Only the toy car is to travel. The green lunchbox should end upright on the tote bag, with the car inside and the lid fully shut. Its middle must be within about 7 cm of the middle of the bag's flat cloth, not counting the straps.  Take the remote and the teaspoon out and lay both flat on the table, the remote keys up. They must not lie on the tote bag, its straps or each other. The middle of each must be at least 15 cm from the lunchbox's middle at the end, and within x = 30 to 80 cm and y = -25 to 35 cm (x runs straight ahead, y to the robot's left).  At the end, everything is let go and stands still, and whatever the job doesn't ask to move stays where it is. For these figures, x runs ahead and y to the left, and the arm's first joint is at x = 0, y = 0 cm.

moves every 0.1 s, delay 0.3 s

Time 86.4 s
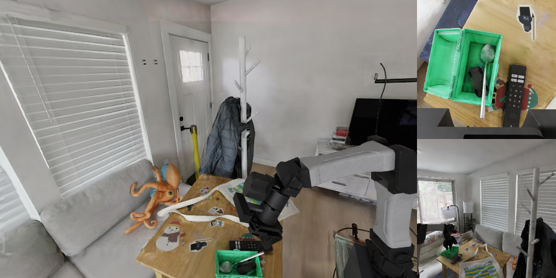C521 R537628344462592496492501600030

R495495499
R496495499
R498498499
hold
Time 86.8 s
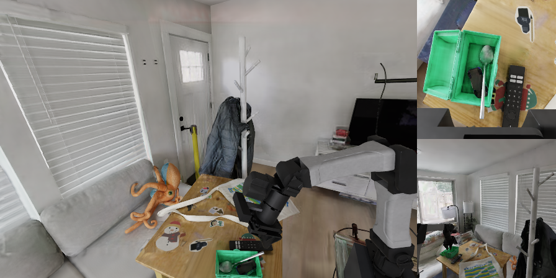C521 R536628344462592497493501600030

hold
hold
hold
hold
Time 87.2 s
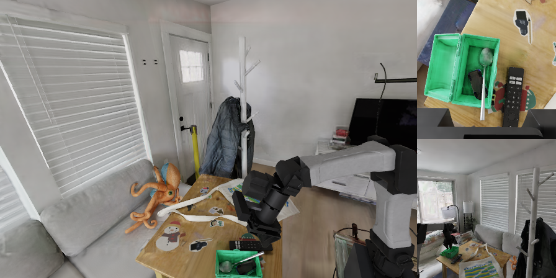C521 R536627344461592497494500600030

R499506498500501500500
R499514497
R499523496499502500500
R503533496499502498500
R508537497499502496500
R509535498500501496500
R509527499500501496500
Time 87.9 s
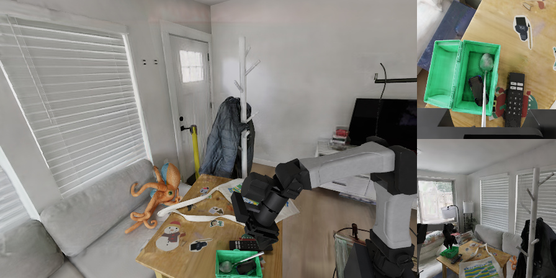C521 R533628343458591498495500600030

R508520499500501497500
R507514500
R507512499
R507510500
